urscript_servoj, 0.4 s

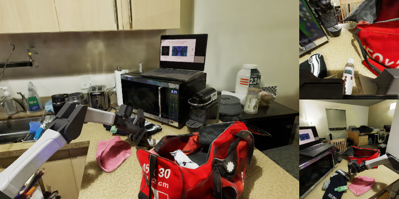R joints 19 160 129 -13 42 38, 639 124 21, 73 -46 -51, -57 -82 -9, 73. Camera 115 -529 561, 61 72 -34, 75 -65 -4
servoj([0.3368, 2.7838, 2.2513, -0.2233, 0.7381, 0.6680])
rq_move(4)

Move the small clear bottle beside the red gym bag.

servoj([0.3368, 2.7847, 2.2528, -0.2230, 0.7374, 0.6702])
rq_move(158)
